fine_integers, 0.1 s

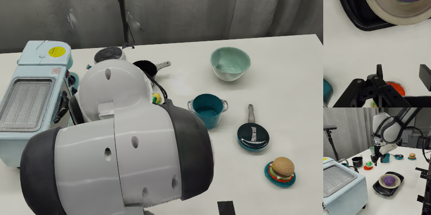R 579 32 126, 13 -9 -99, 28 96 -5, 58. Camera -26 -22 938, 63 -5 -77, -8 -100 -1
57901,3188,12579,4130,29695,-1116,5809

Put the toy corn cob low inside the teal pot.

61183,2020,12875,6515,28998,-1408,5760
